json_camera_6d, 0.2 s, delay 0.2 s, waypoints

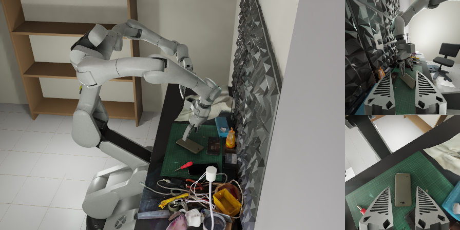R 95 103 1910, -24 66 71, 66 -42 62, 86. L 106 -105 1970, 14 81 -57, -99 9 -13, 85. Camera 1244, 0 -83 -56
{"right": {"position": [0.095, 0.103, 1.910], "rotation": [-0.710, -0.619, 0.336, 0.661, -0.422, 0.620], "gripper": 0.086}, "left": {"position": [0.106, -0.105, 1.970], "rotation": [0.056, -0.580, -0.813, -0.988, 0.086, -0.129], "gripper": 0.085}}

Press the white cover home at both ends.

{"right": {"position": [0.099, 0.105, 1.906], "rotation": [-0.705, -0.623, 0.337, 0.666, -0.418, 0.618], "gripper": 0.086}, "left": {"position": [0.106, -0.105, 1.970], "rotation": [0.056, -0.580, -0.813, -0.988, 0.086, -0.129], "gripper": 0.086}}
